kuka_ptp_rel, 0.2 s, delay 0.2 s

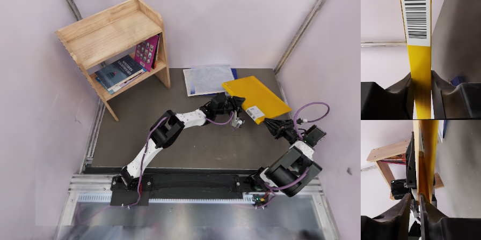R joints -50 70 28 0 -75 60, 266 -353 169, 86 48 -18, -25 9 -96, 12. L joints -52 140 104 26 25 86, 398 -266 140, 21 -96 -17, -18 13 -97, 19. Camera -153 45 938, 48 2 -88, 1 -100 -2

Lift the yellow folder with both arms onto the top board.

R: PTP_REL {A1 -3.72, A2 4.98, A3 5.94, A4 -17.73, A5 -1.13, A6 -19.02}
R: GRIP(12.1)
L: PTP_REL {A1 0.05, A2 -0.28, A3 -0.21, A4 0.10, A5 0.02, A6 -0.01}
L: GRIP(0.0)
